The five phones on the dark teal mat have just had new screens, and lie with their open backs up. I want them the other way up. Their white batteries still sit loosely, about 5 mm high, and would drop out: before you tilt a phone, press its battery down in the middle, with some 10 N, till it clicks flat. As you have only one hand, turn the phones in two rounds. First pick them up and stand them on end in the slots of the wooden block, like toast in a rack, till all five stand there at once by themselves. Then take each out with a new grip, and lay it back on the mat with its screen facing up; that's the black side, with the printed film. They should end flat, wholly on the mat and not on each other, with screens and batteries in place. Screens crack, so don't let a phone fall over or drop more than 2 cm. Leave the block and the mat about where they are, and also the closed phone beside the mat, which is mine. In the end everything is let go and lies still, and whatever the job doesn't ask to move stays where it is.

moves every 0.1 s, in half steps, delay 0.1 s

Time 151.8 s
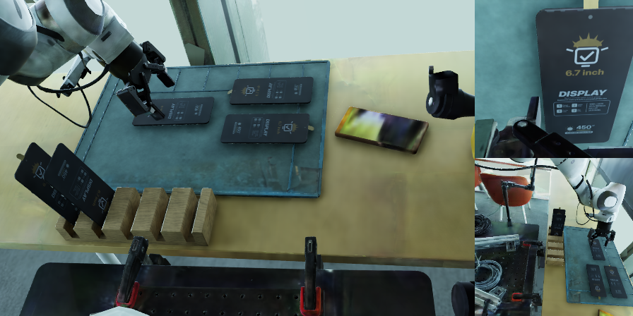C549 R428669441534594496515498599089e418552337

R481450425498500563500
R474452405499500566500
R468452390502498565500
R471462406501498549500
R471464400502498546500
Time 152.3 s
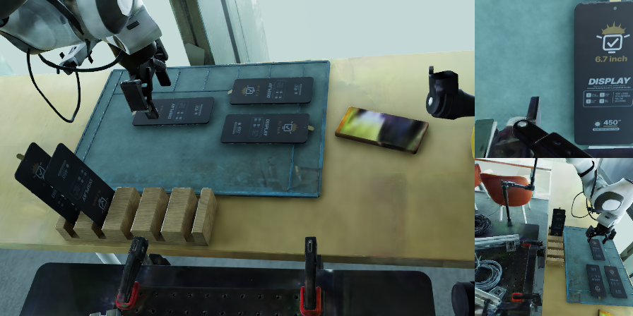C549 R427662432502600497516503599089e427533334

R468466398504498546500
R470472410506500541500
R476470405506500541500
R477468402507500543500
R478470411507500539500
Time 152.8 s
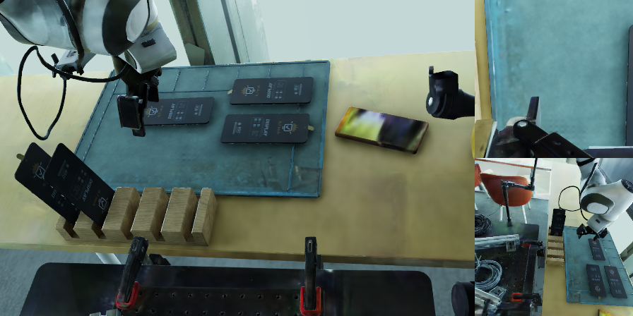C549 R422658417478597498515506599089e437519327

R477470408508502541500
R476470405510502542500
R476474416511502538500
R476476414513502539500
R473476413512504541500
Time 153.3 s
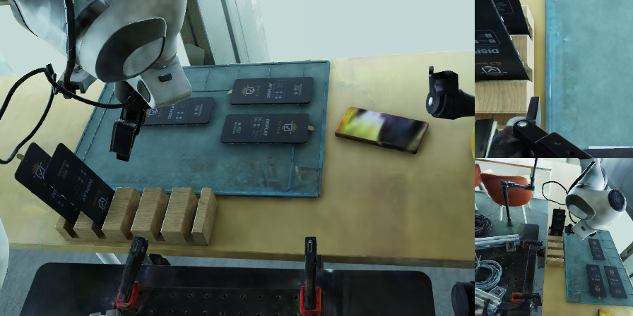C549 R417654401454589501514507599089e446511321

R477478430511502534500
R473478430511502538500
R467476434512502541500
R468478448511502538500
R469482457512504536500
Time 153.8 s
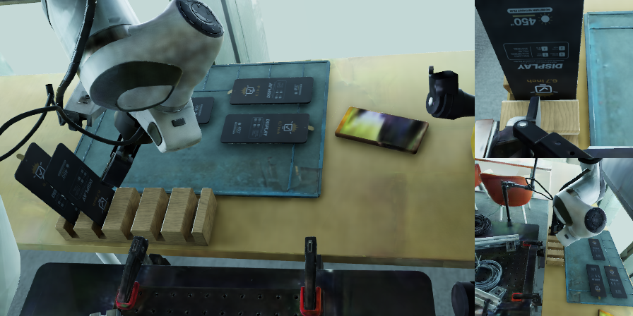C549 R413653388435576505513505599089e452507317

R470484467512504532500
R469484474512504530500
R473488481510504525500
R476492491509504521500
R478494496508504518500
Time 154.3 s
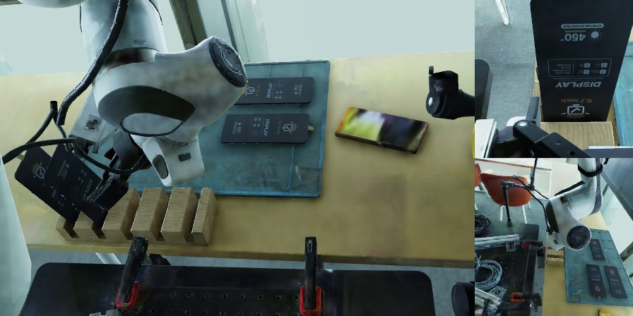C549 R408651381424564508513503599089e456507316

R477498500506504517500
R477500500506504517500
R482502504505504515500
R483504506505506510500
R484504509505506508500
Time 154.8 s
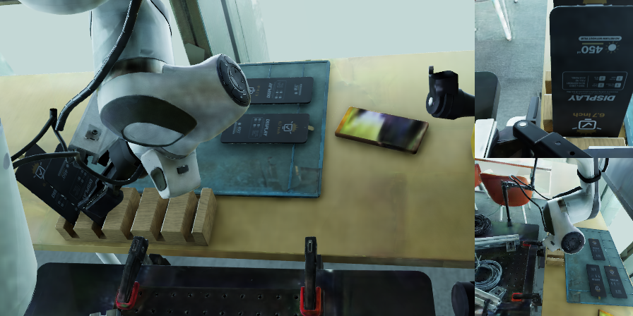C549 R405651378419558509512502599089e457508317

R485502511504506508500
R489500511504506506500
R493500512504506506500
R496500511504506506500
R496500511504506506500
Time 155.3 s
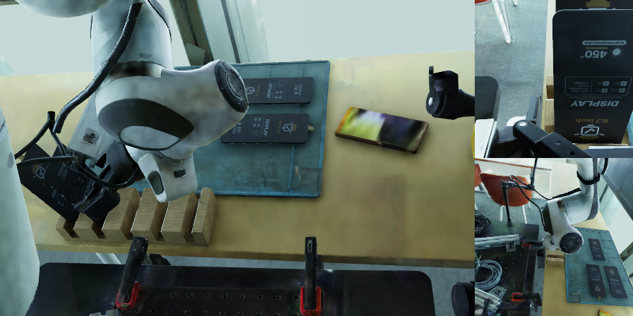C549 R403651378419557509512501599089e457509318

R496500511502506505500
R497500509502504505500
R498502506
R500500506
R500500504
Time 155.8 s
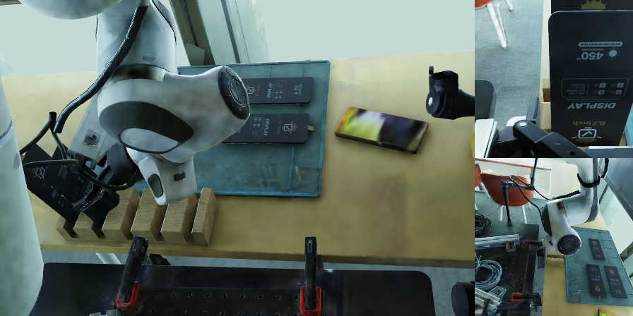C549 R403651379418555512514500599089e458509318

R498500506
R498500506
R498500506
hold
hold
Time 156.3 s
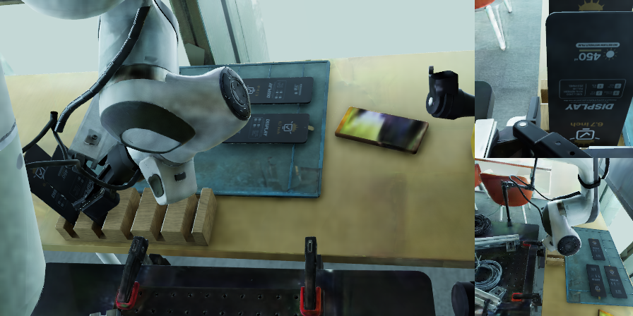C549 R403651380417555512515500599089e458509318

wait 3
R494502498
R489504500
R483506500499500497500
R480508501
R482508502
R489508502
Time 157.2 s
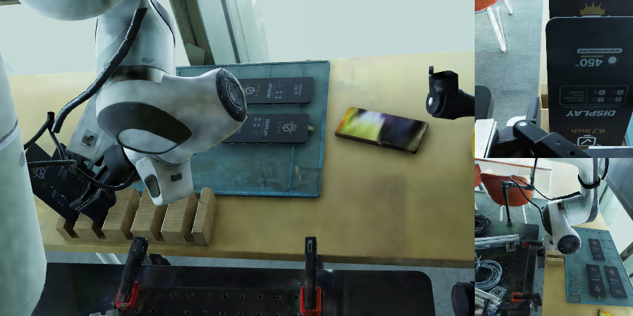C549 R401651380417554512514500599089e458510319

R497508503
R500508504500500494500
R503508503500500494500
R499506502
hold
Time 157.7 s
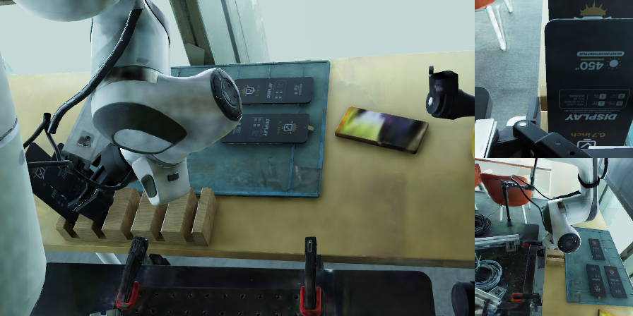C549 R400652380417555512514500599089e457510319

hold
hold
hold
hold
hold
R502498501500502500460
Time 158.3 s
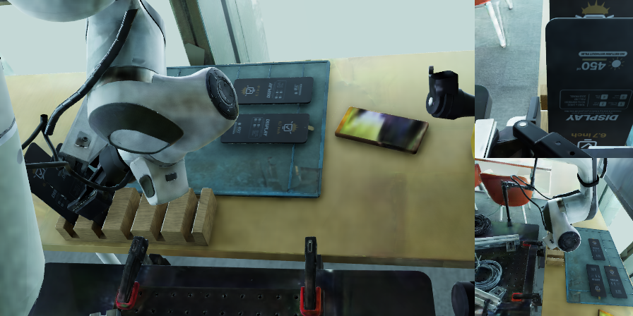C549 R400652380418556512514499599089e457510320

R502498501500502500460
R502498501500502500460
R501498498500500500460
R498490499500500500460
R496484499500500500460
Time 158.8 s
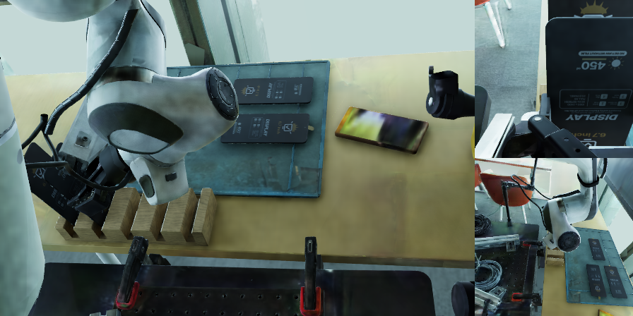C549 R400652380418556512514500599072e457510319

R492462499500500500460
R485442501
R485422501498500493490
R487410500497500486490
R507418494496498471490
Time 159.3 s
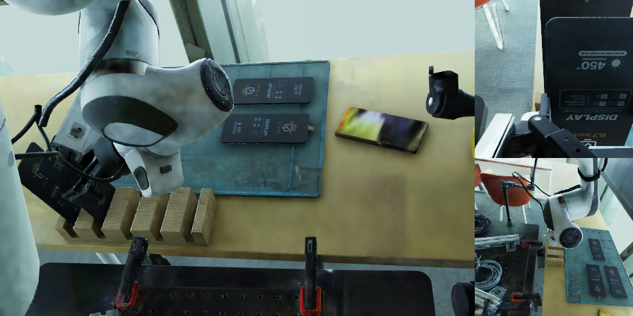C549 R398648382419557513516500599072e455508317

R528434489494496459490
R560456488491496450490
R582472492491496445490
R570484490492498459490
R577496493492498463490
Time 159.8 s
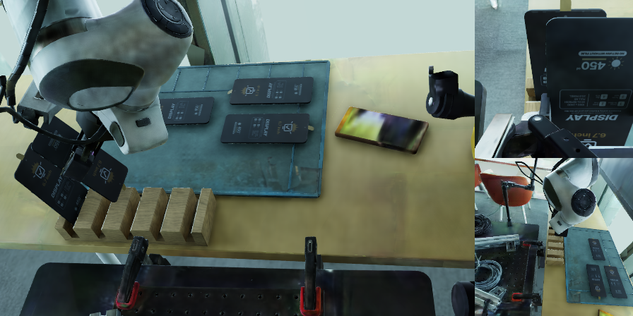C549 R405640385436576511516499599072e450500307

R586506494492498465490
R595512497492498463490
R598516500492498463490
R597518502492498463490
R599520505492496463490
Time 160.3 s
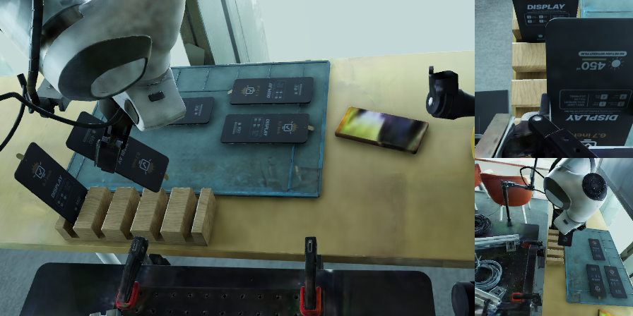C549 R420642387454588508516499599072e449498305

R574516502493496472490
R573522506495498474490
R577530510493498472490
R589538512493498467490
R575534511493496474490
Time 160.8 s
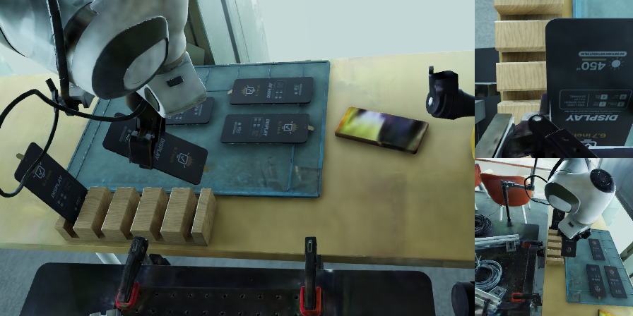C549 R435646389471595506516499599072e448499306

R576540513493496472490
R580544515492496469490
R590548516492498465490
R572542512492498471490
R574546513492498469490
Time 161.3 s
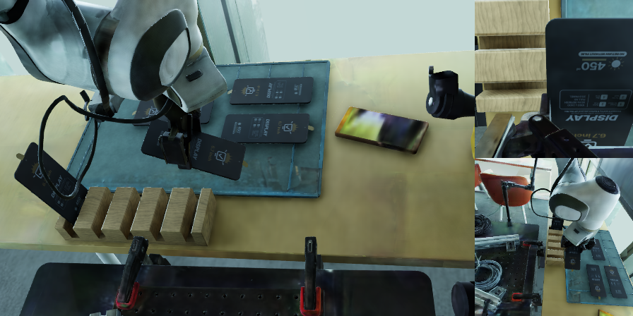C549 R448652391488599503516499599072e447503311

R578552514492498465490
R584554514492498463490
R582564514492496459490
R576564513489496460490
R569562511491496460490
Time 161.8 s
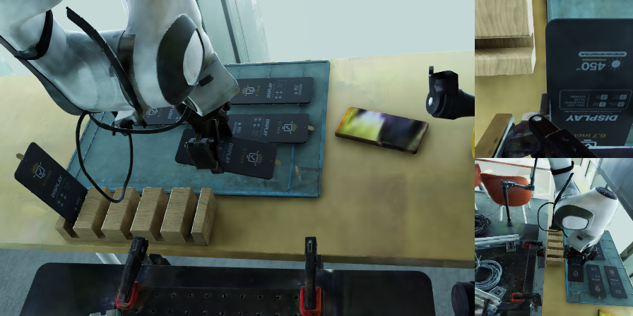C549 R460660393507600500517499599072e442509318

R552546511492496469490
R544540508495496474490
R541532505493496478490
R540528502495498479490
R538524501494498481490
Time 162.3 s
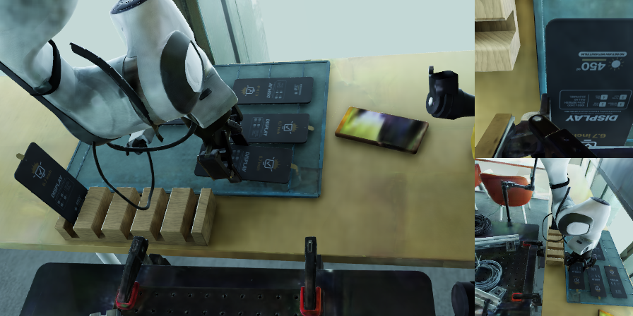C549 R465669395522598498517499599072e433517325

R533520502496496483490
R530518500495496485490
R528518500496496488490
R529518498495496490490
R527512497495496490490
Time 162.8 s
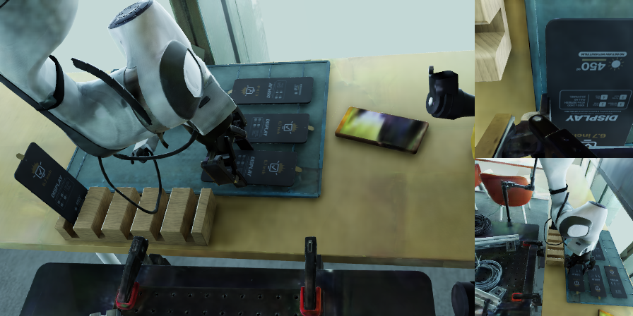C549 R467673395527596497517499599072e429521327

R527508497495496492490
R524506498496496492490
R524502498496496492490
R523502496496496492490
R523500496496496494490
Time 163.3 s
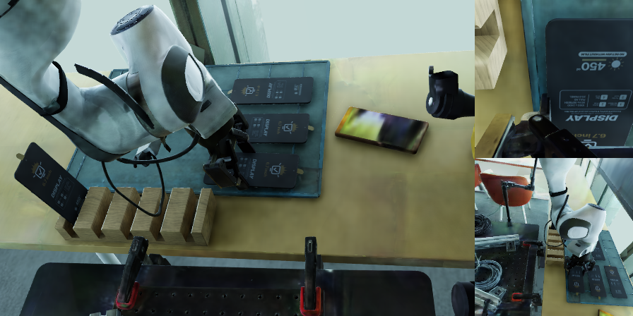C549 R467675395528596497517498599072e429523328

R523498496496496494490
R523498496496496494490
R523498496496496494490
R521498495496498494490
R515500495
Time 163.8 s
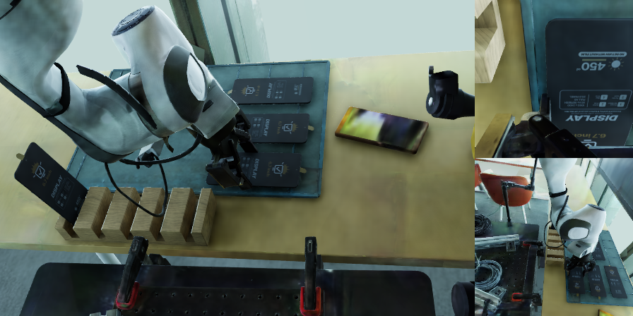C549 R469675395529596497516499599072e429523328

R506500496
hold
R497498497
R496498499
hold
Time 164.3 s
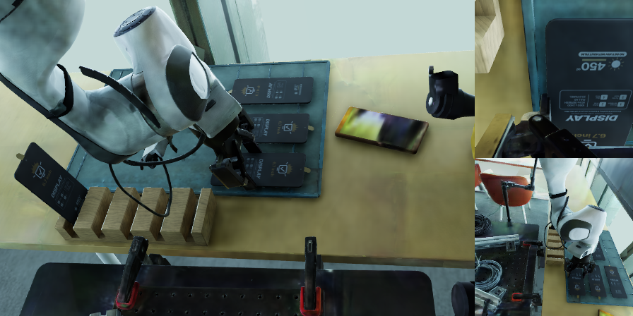C549 R470675395531595496515500599072e429524329

hold
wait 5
R501502498
R500504500
R501504498500500500517
R500504500500500500517
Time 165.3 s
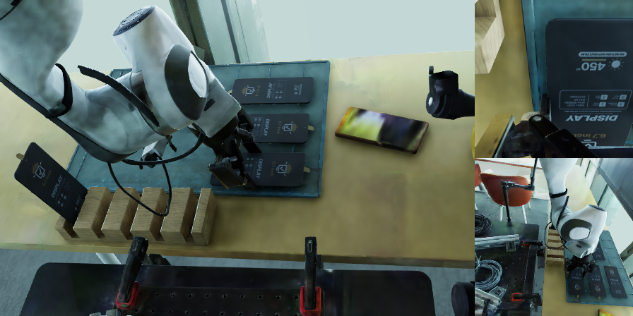C549 R470675395531595495516500599072e428524329

R500498500499500502517
R500492500499500502509
R494478498501500509500
R491462497503498516500
R476446491503498531500
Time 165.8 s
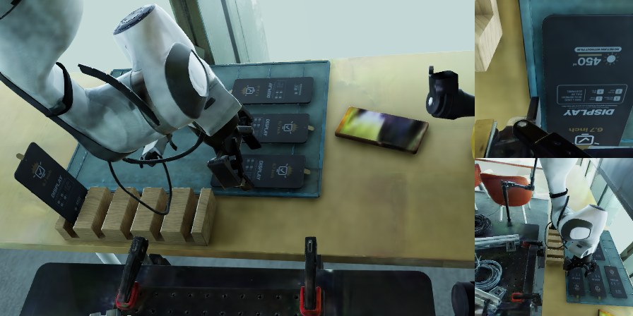C549 R470674396531595496516499599089e430523328

R459434483502498546500
R435428474504498557500
R420422468506498564500
R404428464507496560500
R397434462509496557500
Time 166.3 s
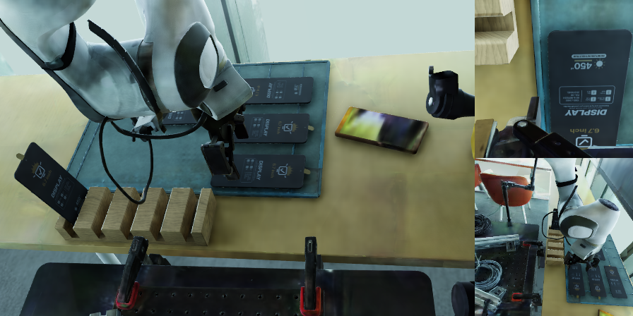C549 R463666395506600497517502598089e443514323

R407448463508496546500
R404456464507496543500
R404462464508496541500
R402464466509496540500
R402466466509496540500
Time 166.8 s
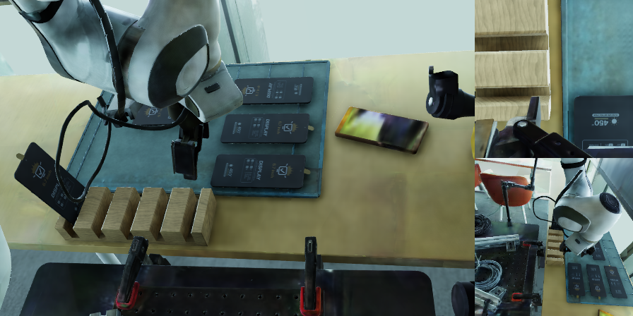C549 R446658391477597501516503599089e452507316

R404466466509498540500
R404468466509498540500
R433474473508498529500
R433476475509498527500
R426478475508500529500
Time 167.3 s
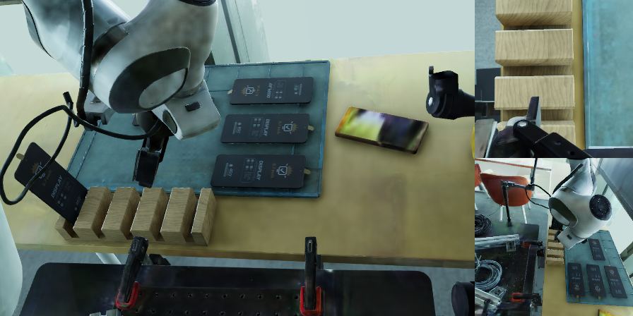C549 R429654388456590503515504599089e455505314

R412476473511500534500
R436480476509500527500
R436484478509500527500
R430488480510502531500
R423490482511502534500
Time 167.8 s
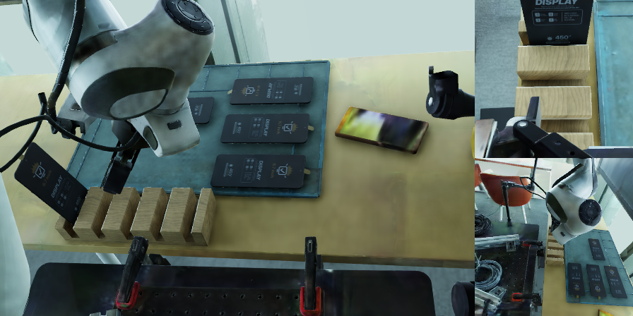C549 R414651385441580506514503599089e456505313

R419498483510502536500
R426504485509502533500
R434506488510502531500
R450506496508502524500
R459506502508502520500
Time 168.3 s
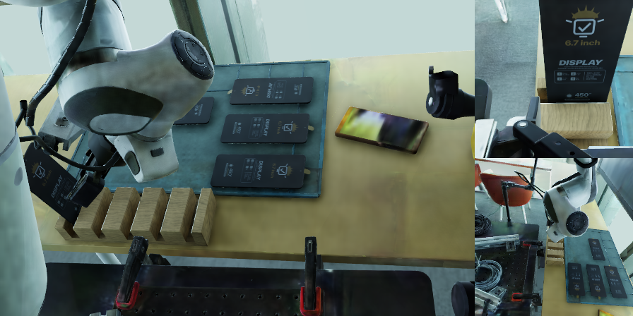C549 R400650381426566508513503599089e458507316

R465506508507504515500
R469506510508504514500
R471506508507504511500
R476506508507504511500
R480506508505506508500
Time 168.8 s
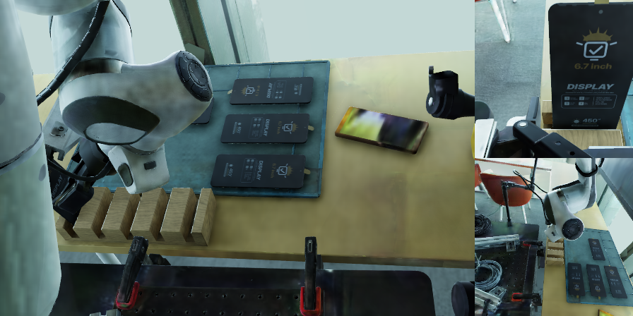C549 R394650381420560509512502599089e460510319

R482506508505506508500
R482506508506506507500
R485506507505504504500
R489506507505504504500
R495504509504504501500
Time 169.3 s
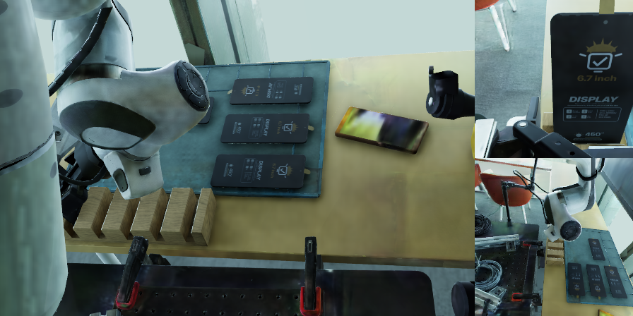C549 R390650381418557509512502599089e460511320

R497504507504504501500
R500504506504504501500
R498504506504504501500
R499504504
R501506503
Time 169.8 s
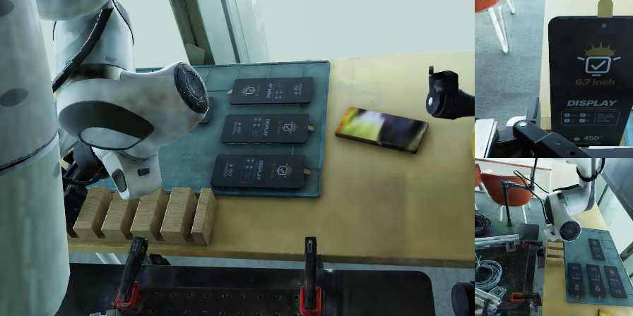C549 R390650381418556510513501599089e461512321

R503506503
R504504501
hold
hold
hold
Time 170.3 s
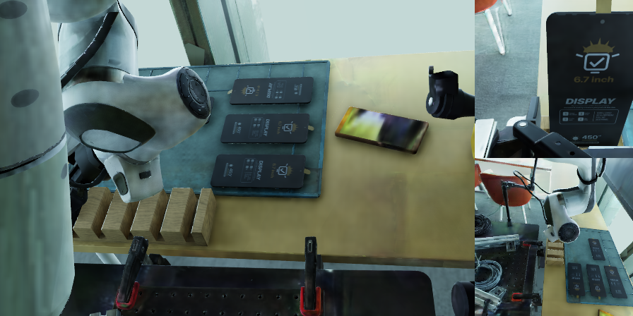C549 R390651382418555512514500599089e462513321

hold
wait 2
R494502500
R489502502
R484504503
R480506503500500500500
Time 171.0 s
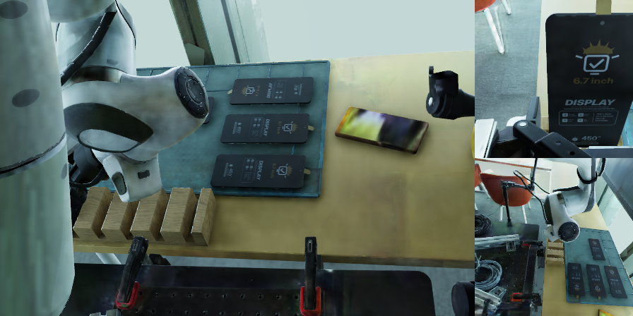C549 R390651382418556512514500599089e462513321

R482508502
R487508501
R493508502
R497506503
R497506501
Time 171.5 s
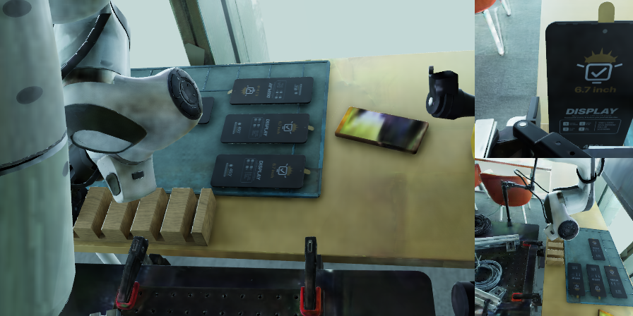C549 R388651382418556512515500599089e461513322

R497504501
R498504499
hold
hold
hold
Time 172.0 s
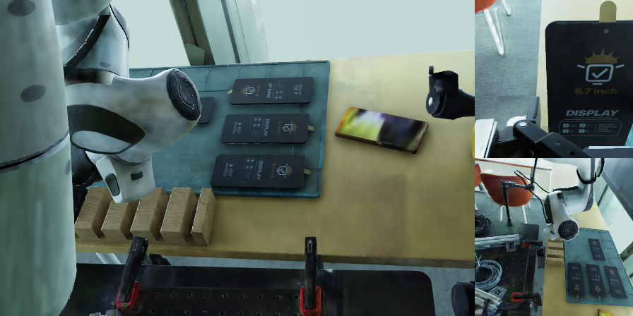C549 R387652382418556512514500599089e461514322

hold
hold
hold
hold
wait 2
R500498500499500502460
